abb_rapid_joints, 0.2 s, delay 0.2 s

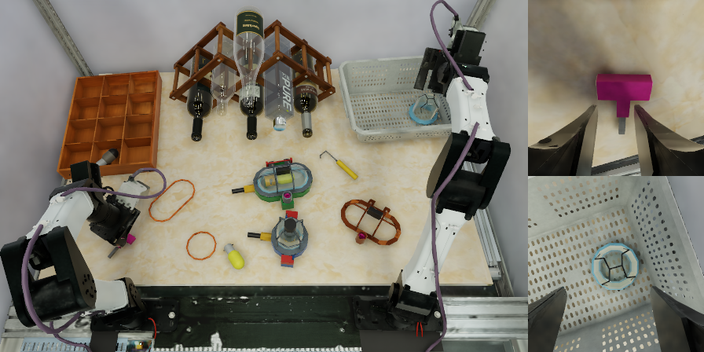R joints -15 123 111 -29 0 -1, 560 -464 158, 72 -20 -66, -27 -96 0, 78. L joints 18 77 39 -45 7 49, 190 377 24, 15 -7 -99, -52 -85 -2, 34. Camera -153 -37 957, 48 4 -87, 0 -100 -4
T_ROB_R: MoveAbsJ [-14.6,122.7,111.3,-29.1,0.3,-0.5], vmax, fine, tool0;
T_ROB_R: g_MoveTo 77.7;
T_ROB_L: MoveAbsJ [18.3,77.4,39.4,-45.0,7.0,49.5], vmax, fine, tool0;
T_ROB_L: g_MoveTo 34.3;

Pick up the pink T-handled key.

T_ROB_R: MoveAbsJ [-14.6,122.2,111.0,-28.7,0.4,-0.2], vmax, fine, tool0;
T_ROB_R: g_MoveTo 77.6;
T_ROB_L: MoveAbsJ [17.6,78.2,37.5,-43.8,6.5,49.4], vmax, fine, tool0;
T_ROB_L: g_MoveTo 33.8;
